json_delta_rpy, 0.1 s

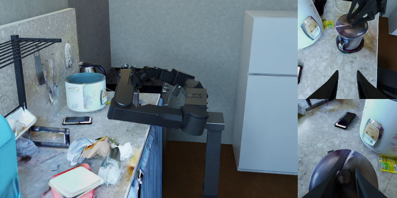R 526 -290 143, 62 57 -54, 67 -75 -1, 32. L 503 -106 203, 14 -71 -70, -98 -20 1, 32. Base. Camera 99 1727 822, 14 -93 -34, -99 -15 0

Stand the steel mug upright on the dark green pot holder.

{"right": {"position": {"x": -9.5, "y": -2.3, "z": 3.8}, "rotation": {"roll": 0.5, "pitch": 0.8, "yaw": 1.4}, "grip": 0.40}, "base": {"forward": 0.0, "left": 0.0, "turn_left": 0.1}}
